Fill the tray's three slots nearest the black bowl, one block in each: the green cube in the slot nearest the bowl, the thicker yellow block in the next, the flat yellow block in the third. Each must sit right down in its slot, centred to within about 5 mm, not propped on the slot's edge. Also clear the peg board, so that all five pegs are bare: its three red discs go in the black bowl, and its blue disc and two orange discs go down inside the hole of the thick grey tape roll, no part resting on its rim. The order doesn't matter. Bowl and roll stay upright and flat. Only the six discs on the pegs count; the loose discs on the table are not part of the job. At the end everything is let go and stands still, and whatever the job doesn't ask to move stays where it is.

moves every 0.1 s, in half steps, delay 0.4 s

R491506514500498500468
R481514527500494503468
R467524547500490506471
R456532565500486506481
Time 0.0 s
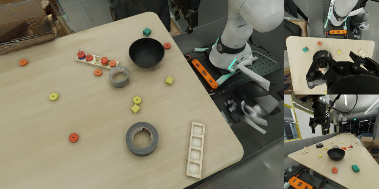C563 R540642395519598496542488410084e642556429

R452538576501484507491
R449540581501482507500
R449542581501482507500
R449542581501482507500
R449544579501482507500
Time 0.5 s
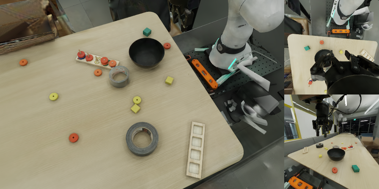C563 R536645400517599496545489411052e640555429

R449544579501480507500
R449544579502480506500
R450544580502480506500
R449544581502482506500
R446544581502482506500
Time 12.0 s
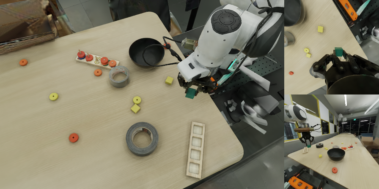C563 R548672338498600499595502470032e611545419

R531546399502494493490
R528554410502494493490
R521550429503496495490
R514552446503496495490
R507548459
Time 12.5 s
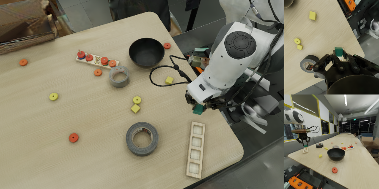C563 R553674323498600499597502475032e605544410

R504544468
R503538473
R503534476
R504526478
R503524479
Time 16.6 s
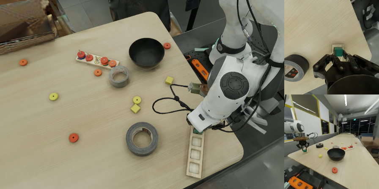C563 R557694310501600502598500479032e591549388

R499510496
R499504498
hold
hold
hold
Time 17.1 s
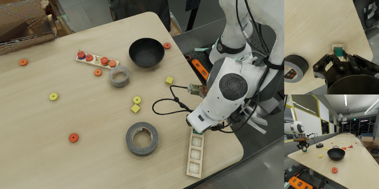C563 R557696310500600501598500479032e590549386

R497498500500500500521
R498498501500500500521
R498498501500500500521
R498498501500500500514
R498498501500500500505
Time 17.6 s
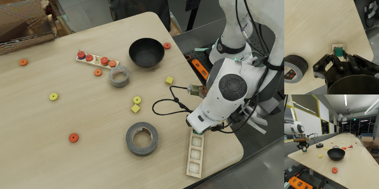C563 R557696309500600500598500479032e590549386

R498498501
R500498500
hold
hold
hold
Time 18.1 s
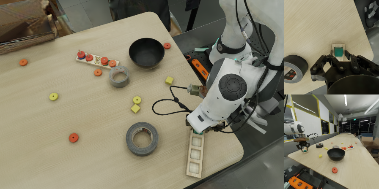C563 R557696309500600500598500479053e590549387

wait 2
R500478500
R500456500
R496434517500502500500
R490420535502504499500
R484426561502508499500
R480438581500508497500
R479458598499508496500
R480472608499508496500
R481482609499508496500
R482486608499508496500
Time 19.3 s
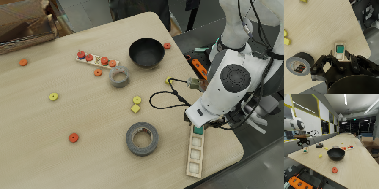C563 R553686312498600500597502476053e594547393

R483488605498506494500
R481490604498506494500
R481492604497506497500
R481494601497506497500
R481496601497506497500
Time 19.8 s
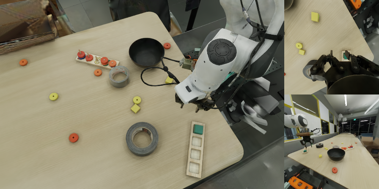C563 R545682328498600501595502469053e599545405

R479498601497506497500
R477502602499504498500
R479504598499504498500
R489502573
R493506562499500498500
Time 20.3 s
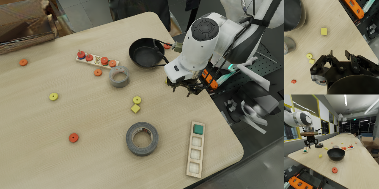C563 R539682345499600501593501462053e604544413

R494508551499500498500
R494510548
R494510545497500500500
R498506534
R498510525
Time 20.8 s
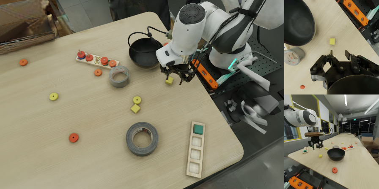C563 R533683360500600501591500458053e606545417

R500512518
R500514518
R500516518
R499518520497498500500
R497520518
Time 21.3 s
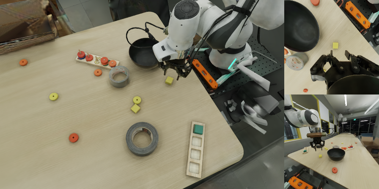C563 R531684366501600501590500456053e606545418

R499518514
R501516510
R501512507
R502510506
R502508506
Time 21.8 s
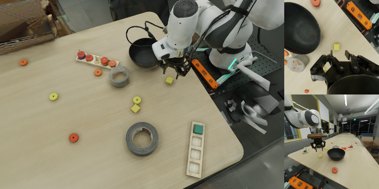C563 R531686368500600501589500455053e606545418

R502508506
R502508506
R501506504
hold
hold
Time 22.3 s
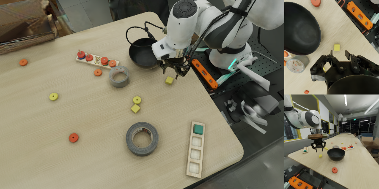C563 R531686368500600501590500455053e605545417

hold
hold
R500514500
R501526502
R501528502
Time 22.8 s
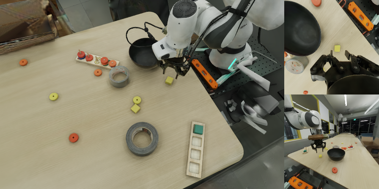C563 R531687369500600500590500457053e604545417

R501532502
R500530500
R500528500
R502526499
R500524497
R502520496
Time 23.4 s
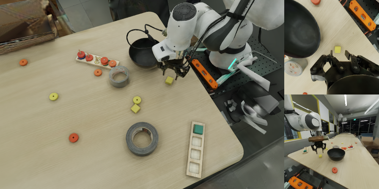C563 R531691370500600500590500457053e601544415

R502518496
R503518495
R502512493
R502508493
R502504493
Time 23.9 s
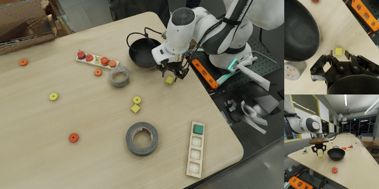C563 R531695370500600500590500457053e597545412

R502500493
R502500493
R502500493
R502500493
R502500493
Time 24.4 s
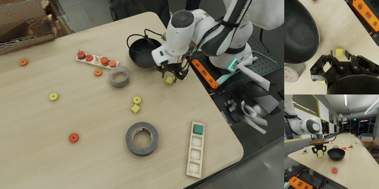C563 R531697371500600501590500457053e595545410

R499500496
hold
hold
hold
R497500500501502502460
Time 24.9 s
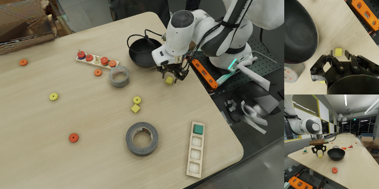C563 R531697370500600500590500457053e595545410

R499500498501502502460
R499500498500502500460
R500500500500502500461
R500500500500502500470
R501500502500502500472
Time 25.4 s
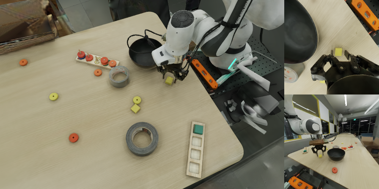C563 R531697370500600500590499457045e595545410

R500500500500502500472
R500500500500502500472
hold
hold
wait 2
R500486500
